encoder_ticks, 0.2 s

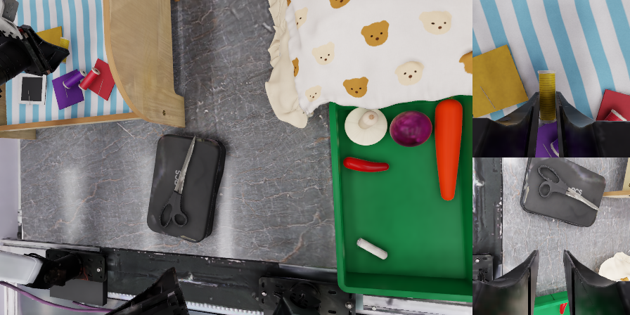R joints 66 53 70 -67 -2 -37, 100 -116 261, 23 60 -77, 92 12 37, 29. L joints -5 118 96 -23 5 7, 541 247 131, 70 -16 -70, -24 -97 -1, 17. Camera 301 -349 675, -1 29 -96, 1 -96 -29
2798,2654,2841,1287,2030,1626,29,1991,3386,3139,1790,2108,2130,17

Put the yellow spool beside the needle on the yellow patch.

2798,2654,2841,1287,2030,1626,29,2023,3389,3160,1768,2215,2288,4
